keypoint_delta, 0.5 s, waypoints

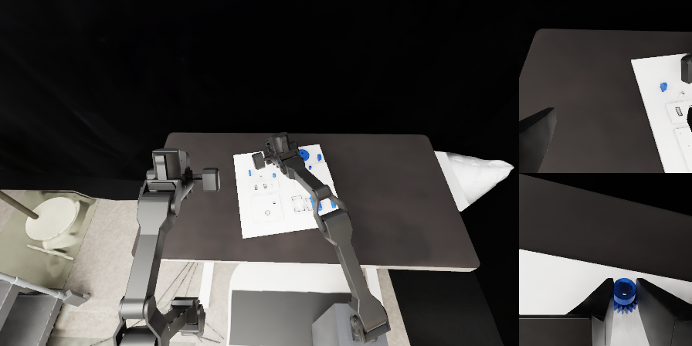R 20 891 728, -30 59 75, 93 1 36, 13. L -215 646 455, 2 62 78, 100 -1 -1, 86. Camera 945, -2 82 57, 100 3 0

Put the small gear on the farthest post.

R500505501505501501496501498 L500500500500500500500500500
